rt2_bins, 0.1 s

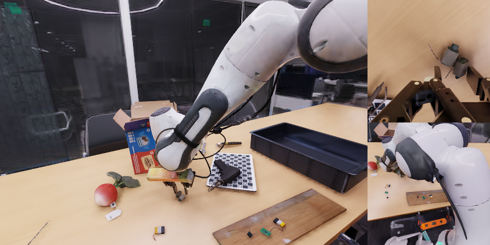R 618 216 27, 3 -19 -98, 68 72 -12, 41. Camera 106 480 506, 83 -46 -32, -49 -87 -2

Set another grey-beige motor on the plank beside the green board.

0 128 128 128 128 128 128 134
